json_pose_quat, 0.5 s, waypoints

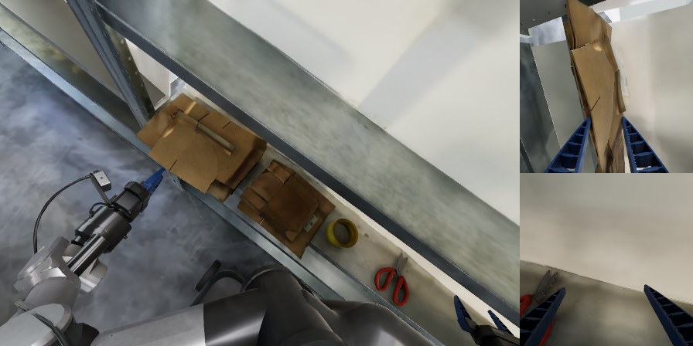R 337 -327 124, 77 19 -60, 26 -97 2, 101. L 83 600 91, 94 17 -29, 32 -12 94, 40. Camera 8 333 735, 38 8 -92, 59 -79 18
{"right": {"position": [0.337, -0.327, 0.124], "rotation": [0.048, -0.888, -0.121, -0.442], "gripper": 0.101}, "left": {"position": [0.083, 0.600, 0.091], "rotation": [0.340, 0.567, 0.570, 0.487], "gripper": 0.040}}

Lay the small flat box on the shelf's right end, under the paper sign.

{"left": {"position": [0.069, 0.592, 0.061], "rotation": [0.392, 0.495, 0.607, 0.483], "gripper": 0.030}}
